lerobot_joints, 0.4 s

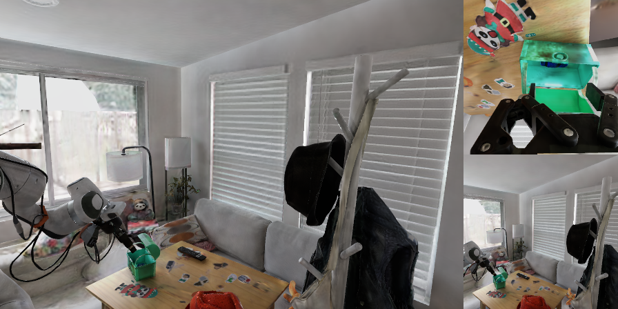R joints -1 -25 41 -147 -17 147 61, 421 276 116, 51 -11 -85, 14 99 -4, 76. Camera -58 -730 650, 72 68 -14, 69 -72 3
{"j1.pos": -0.5, "j2.pos": -25.1, "j3.pos": 40.8, "j4.pos": -146.8, "j5.pos": -16.9, "j6.pos": 146.7, "j7.pos": 61.4, "grip.pos": 86}

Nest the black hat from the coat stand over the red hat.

{"j1.pos": 7.5, "j2.pos": -25.0, "j3.pos": 32.2, "j4.pos": -143.7, "j5.pos": -15.4, "j6.pos": 141.7, "j7.pos": 37.3, "grip.pos": 86}
